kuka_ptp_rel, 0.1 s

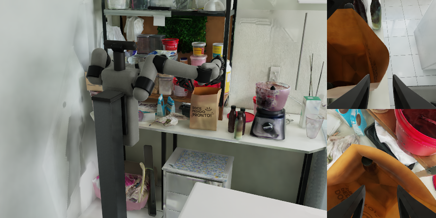R joints -46 71 -26 -94 38 35 -60, 583 -332 306, 41 52 -75, 78 -63 -1, 41. L joints -56 2 -50 -94 28 54 -40, 473 -249 297, -3 -73 -68, -100 3 1, 29. Torso joints 699. Base. Camera -1312 -805 838, 87 36 -34, 39 -92 0

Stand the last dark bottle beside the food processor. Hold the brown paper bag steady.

R: PTP_REL {A1 -0.06, A2 -0.62, A3 -0.12, A4 0.00, A5 -0.91, A6 -0.62, A7 -0.88}
R: GRIP(40.0)
L: PTP_REL {A1 -0.74, A2 -1.94, A3 -0.10, A4 2.05, A5 -0.69, A6 -0.93, A7 -0.99}
L: GRIP(29.8)
